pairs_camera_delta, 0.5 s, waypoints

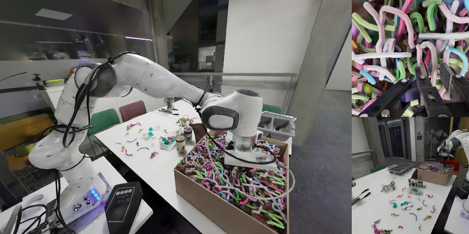R 237 238 503, 6 91 40, -97 -4 25, 23. Camera 641, -7 -91 -41

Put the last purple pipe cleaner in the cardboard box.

position x=-64 y=-72 z=+26 rotation rx=+0.7 ry=+3.2 rz=+1.0 grip=+9
